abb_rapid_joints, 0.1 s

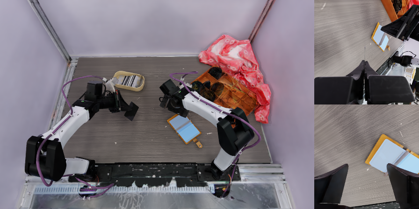R joints 38 97 72 -45 19 61, 303 -102 89, 44 -6 -90, -41 -90 -14, 88. L joints -13 77 49 -18 38 -25, 285 119 148, 39 -73 -56, -24 -67 70, 1. Camera -158 -29 966, 49 1 -87, -1 -100 -2
T_ROB_R: MoveAbsJ [37.7,97.0,71.7,-45.4,18.5,60.7], vmax, fine, tool0;
T_ROB_R: g_MoveTo 87.9;
T_ROB_L: MoveAbsJ [-13.2,77.0,48.9,-17.6,38.1,-25.4], vmax, fine, tool0;
T_ROB_L: g_MoveTo 0.5;

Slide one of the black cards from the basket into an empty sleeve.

T_ROB_R: MoveAbsJ [34.4,92.7,66.4,-56.6,22.3,75.8], vmax, fine, tool0;
T_ROB_R: g_MoveTo 87.7;
T_ROB_L: g_MoveTo 0.0;
